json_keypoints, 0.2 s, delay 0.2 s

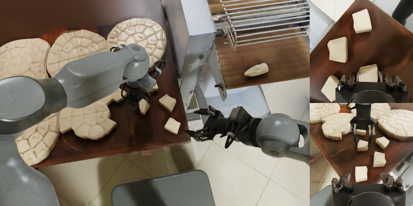R 374 -116 118, 43 51 -74, 76 -64 0, 75. L 491 29 27, -11 -9 -99, -63 78 0, 51. Camera 138 47 947, 36 -6 -93, -17 -98 0
{"right": {"points": [322.9, -177.3, 207.3, 338.1, -85.3, 118.1, 410.6, -146.5, 117.8]}, "left": {"points": [504.2, 38.9, 145.9, 468.6, 55.9, 27.2, 513.1, 1.1, 27.0]}}

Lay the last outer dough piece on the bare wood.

{"right": {"points": [322.8, -177.4, 207.2, 337.9, -85.4, 118.0, 410.6, -146.7, 117.7]}, "left": {"points": [503.6, 40.2, 157.6, 467.3, 58.0, 38.8, 513.5, 0.8, 38.8]}}
